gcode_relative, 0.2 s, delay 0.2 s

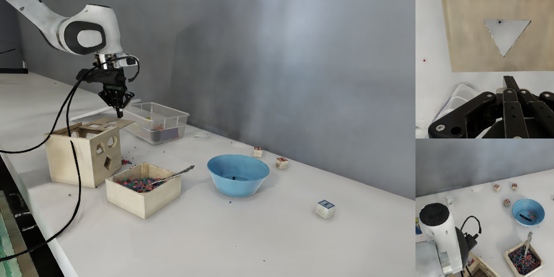R 460 106 144, 17 11 -98, -55 84 0, 0. Camera 66 -736 362, 67 67 -32, 71 -70 5

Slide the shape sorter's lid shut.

G91 G1 X-20.7 Y-13.1 Z0.6 A0.0 B0.0 C0.0 S0.3
